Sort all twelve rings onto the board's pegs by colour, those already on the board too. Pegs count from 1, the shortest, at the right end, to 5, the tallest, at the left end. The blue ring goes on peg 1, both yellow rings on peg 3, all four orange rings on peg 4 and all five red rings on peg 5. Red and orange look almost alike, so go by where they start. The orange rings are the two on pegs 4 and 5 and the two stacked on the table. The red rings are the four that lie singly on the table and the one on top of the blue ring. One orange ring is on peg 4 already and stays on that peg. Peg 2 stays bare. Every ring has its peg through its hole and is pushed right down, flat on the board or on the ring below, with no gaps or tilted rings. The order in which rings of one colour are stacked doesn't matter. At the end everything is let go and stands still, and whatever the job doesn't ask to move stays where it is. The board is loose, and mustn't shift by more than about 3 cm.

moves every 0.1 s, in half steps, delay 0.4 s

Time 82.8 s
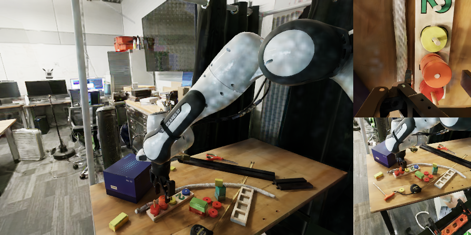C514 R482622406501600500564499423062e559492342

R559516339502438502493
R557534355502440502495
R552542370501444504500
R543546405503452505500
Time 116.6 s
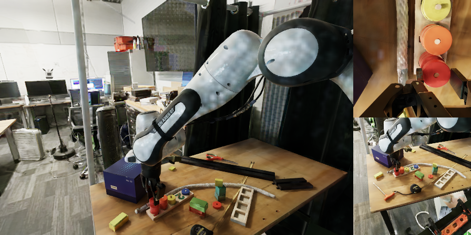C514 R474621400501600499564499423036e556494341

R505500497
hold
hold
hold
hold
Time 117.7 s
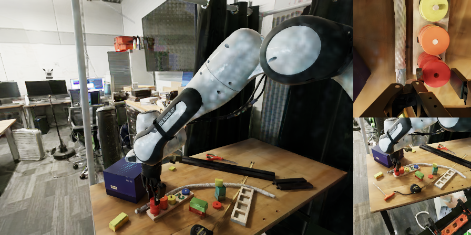C514 R475621399501600499564498423035e557493341

R491516506
R491516506
R491516506
R491514506
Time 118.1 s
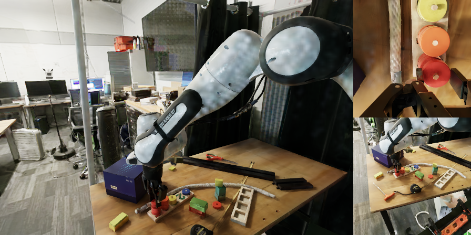C514 R476623398502600498564497423035e557493341

R490510508
R490504508
R491500506
R493500503
hold
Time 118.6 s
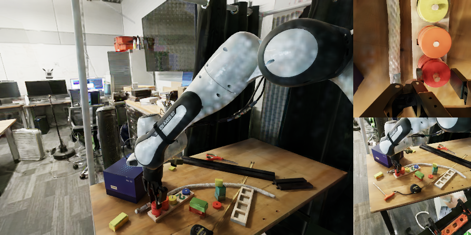C514 R476624398503600498564497423035e556494341

hold
hold
hold
hold
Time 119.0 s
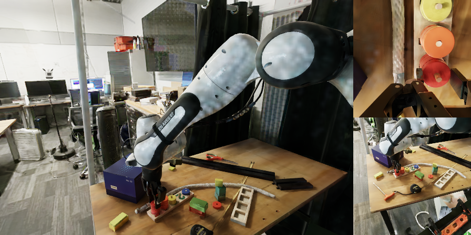C514 R475625399502600499564498423035e556495342

R502500498500500500517
R502500498500500500517
R502500498500500500522
R502500498500500500514
R502478500500502500510
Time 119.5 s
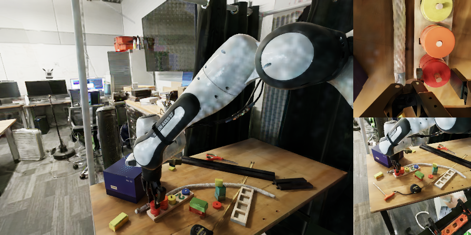C514 R474625399502600499564498423035e555495342

R502458500
R524432503500498498500
R549408502503496497500
R579416502503494497500
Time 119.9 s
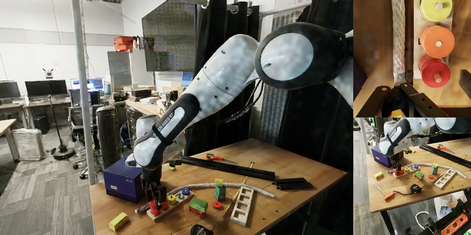C514 R474625399502600499564498423058e556495342

R602432499503492497500
R620452495503492495500
R626470492503492495493
R624478492503490497493
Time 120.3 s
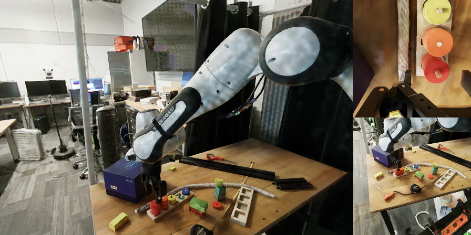C514 R476617402502600501565499424062e558491340

R618480492504490499495
R618484494504490499500
R616486494504490499500
R614488493506490501500
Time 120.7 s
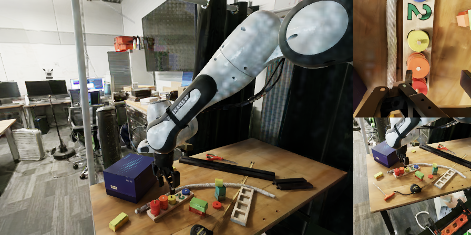C514 R491612404506600503567498426054e565484337

R614492493506490501500
R614496493506488501500
R612498493506488501500
R608508494506490499500
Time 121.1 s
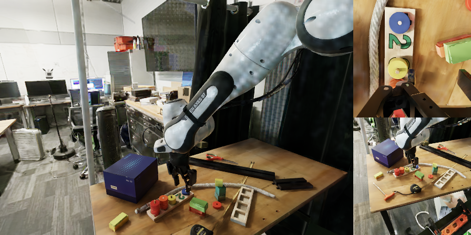C514 R506612406508600505569498428054e572480335

R605516496506490499500
R595520496504490501500
R577540496504490501500
R558550496504492501500
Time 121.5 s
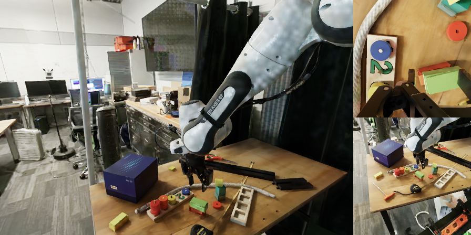C514 R519614408510599508572498431054e576477334

R536544493503494503500
R524550495
R517548497
R514544501
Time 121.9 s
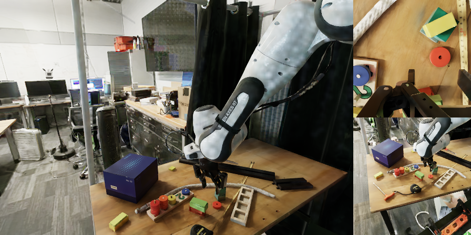C514 R533620409511599511574499433054e579476335

R512540501
R510534500
R508528500
R506522499
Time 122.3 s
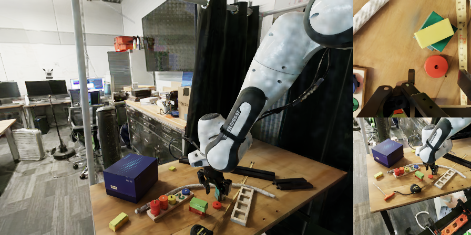C514 R535626408511599511575499434054e577478337

R506520499
R507518497
R509518498
R507514497
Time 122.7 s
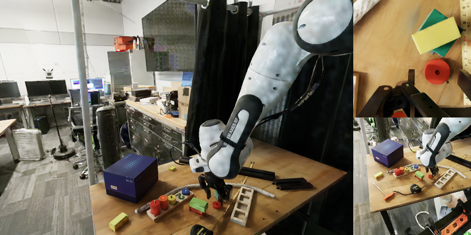C514 R536631408511599511576499435054e575480340

R507510497
R505504497
R504502499
R504500499
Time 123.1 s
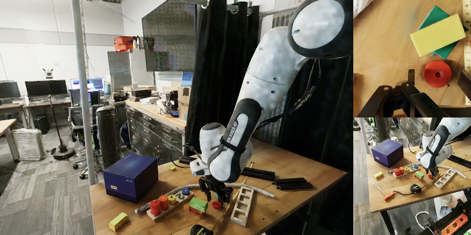C514 R536634408511599511576499435054e574482341

R504500499
R507500497
R507500495
R505498495
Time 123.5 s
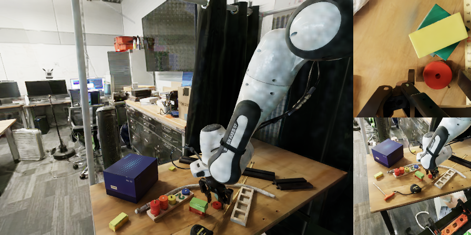C514 R536635408511599511576499435055e573482342

R501498496
R499496496
R497496497
R497496497
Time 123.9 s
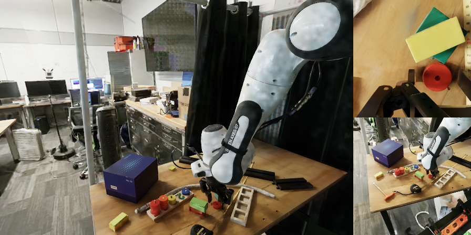C514 R537635408510599512576500435055e574482342

R498496498
R500496498
R500496500
R500494500
R500496498498500500467
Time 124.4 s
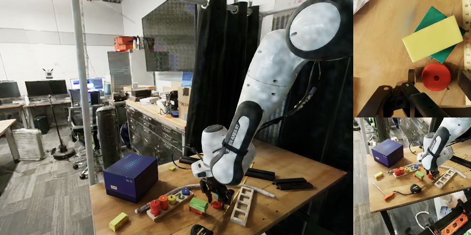C514 R537636408510599512576500435055e574482342

R500498498498498500467
R502498498498498498469
R503500497498498498478
R503480497498500498486
R503460497498500498486
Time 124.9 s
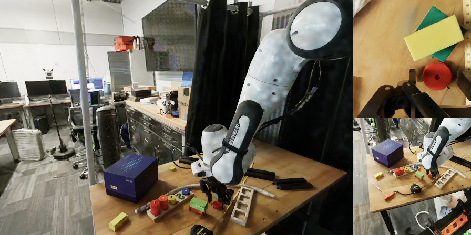C514 R537635408509599512576501435043e574482342

R490422498498502498486
R478392495500504500490
R449378489500508500490
R424376484500510500490
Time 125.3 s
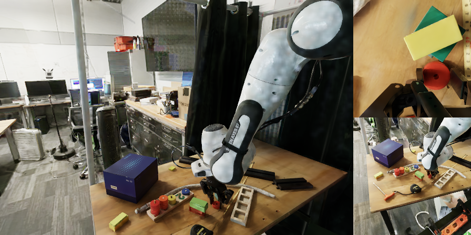C514 R537634408510599511576500435036e575481341

R394398480498512502490
R372420479498512502490
R355452479496512501490
R348476482496512499490
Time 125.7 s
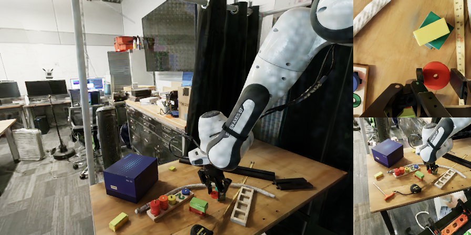C514 R534620408511599512575500434035e579476335

R342500485496514499490
R337518490496514499490
R338540492496514499490
R340552495494514499490
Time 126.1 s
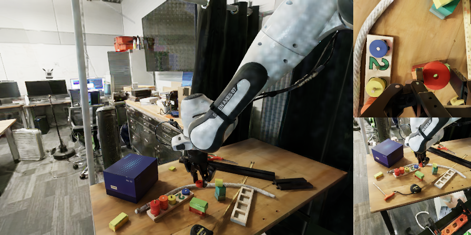C514 R517606404510599512572501431035e580473329

R356564496494512499490
R367568498495512497490
R398572501497510497490
R420570501496508499490
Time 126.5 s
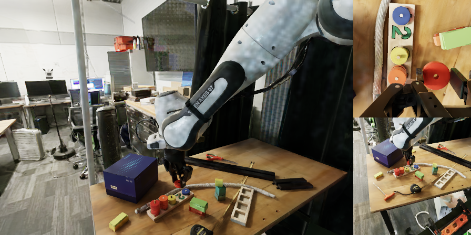C514 R494605400510599512568502427035e570479331

R446564503496506499490
R463554502496506499490
R471540502
R473530500
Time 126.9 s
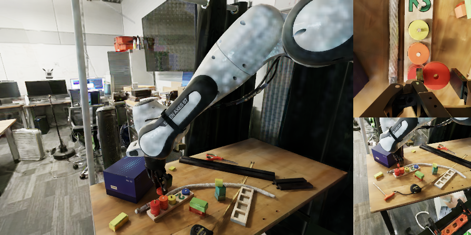C514 R480612399511599511566501425035e561486335

R476522499
R478520497
R478520497
R478520497
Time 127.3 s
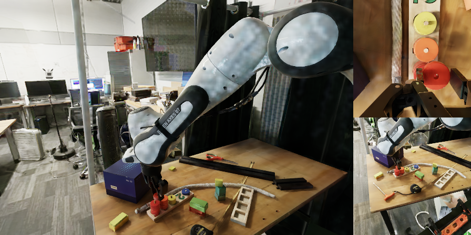C514 R479616400512599511565500424035e557490337

R480520498
R486516499
R494508501
hold
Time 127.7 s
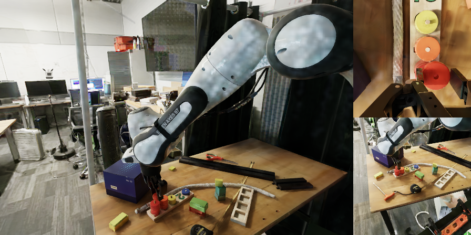C514 R478616400512599510564500424035e557491337

R503496503
R504494501
R504496499
R505496497
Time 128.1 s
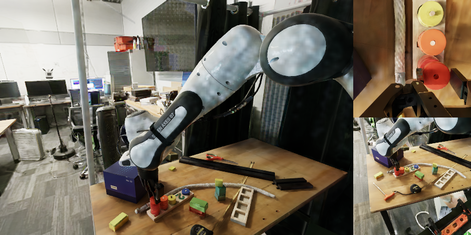C514 R475619399512599509564500423035e555493338

R505498497
R505498497
R503498497
R503498497
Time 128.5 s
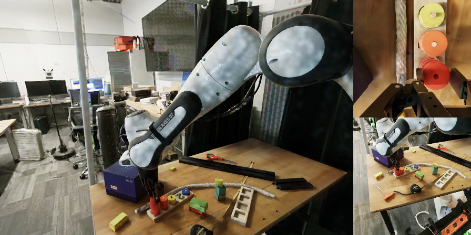C514 R475619400512599509564500423035e554493338

R505498497
R502502498
R502508500
R500514500
R500516502
R500514502
R498514502
R498512502
R498512502
R498512502
R497510503
R495508503
R495504505
R495502505
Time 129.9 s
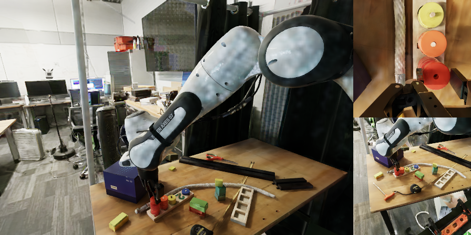C514 R475620399512599509564499423035e554493338

R495500505
R495498503
R497498503
hold
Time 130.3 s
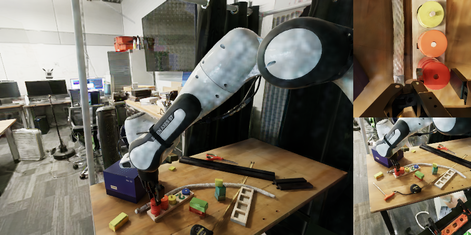C514 R476621399513599509564499423035e554494338

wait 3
R500504502498498498490
R500508502
R500508500
R500508500
R502504500498498498517
R502502500498500498517
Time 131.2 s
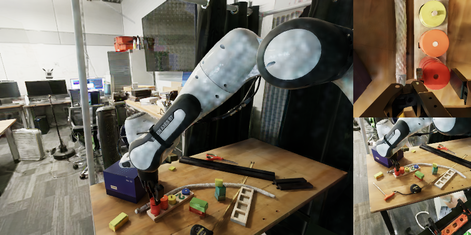C514 R475621400512599509564500423035e554494338

R502500498498498498522
R502500498498498498514
R504484499498498498517
R504466499498500498511
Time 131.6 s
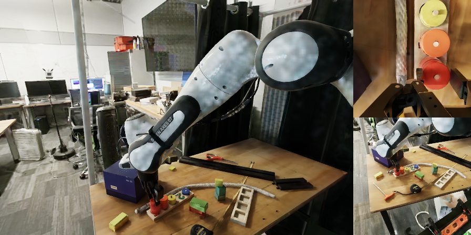C514 R475622400512599509564499423039e553495339

R506432499495500503509
R510402500492500509500
R526386503487500512500
R539380508486498516500
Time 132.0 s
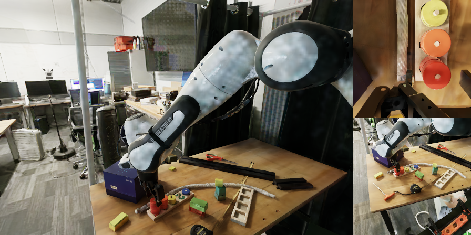C514 R474621400512599509564499423064e554495339

R546412506487498512500
R546448497490498508500
R542478486491498506500
R535492481491498504500
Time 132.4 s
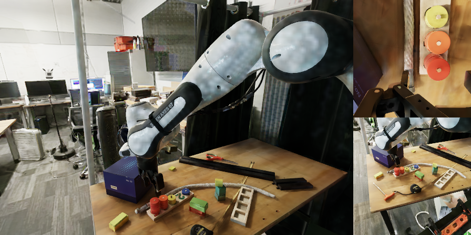C514 R474610403508599507564500423069e557491338

R530494482493500505500
R524492485495500503500
R523490487495500505500
R521488486495498505500
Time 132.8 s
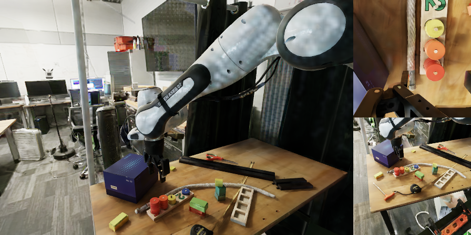C514 R478602407503600503564500423069e563487339

R519488486497498505500
R518488483
R514490481
R512490480
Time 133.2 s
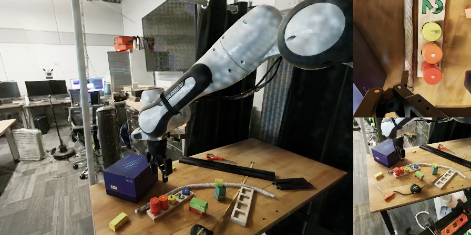C514 R480603408502600501564499423069e564486339

R510490480
R510490482
R512492484
R511494488
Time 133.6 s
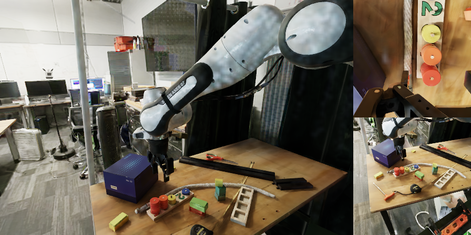C514 R481602408502600501564499423069e565486339

R508498493
R503502497
hold
R498504502
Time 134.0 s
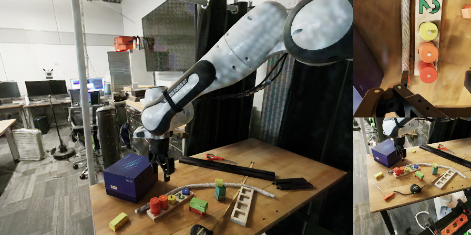C514 R482601407501600500564500423069e566484338

R495502503
R495502503
R495502503
R495502503
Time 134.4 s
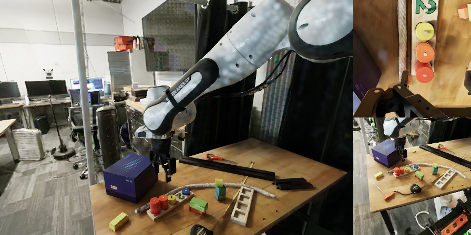C514 R483601405500600500564500423069e567483338

R495502503
R495502503
R495502503
R495502503
R495502503
R495502503
R497502503
R497502503
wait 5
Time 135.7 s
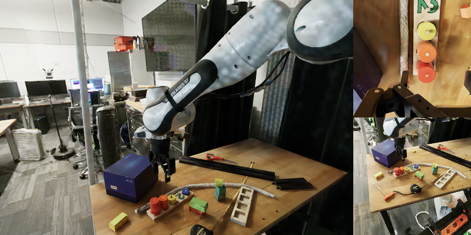C514 R482601406500600500564500423069e567484338

done
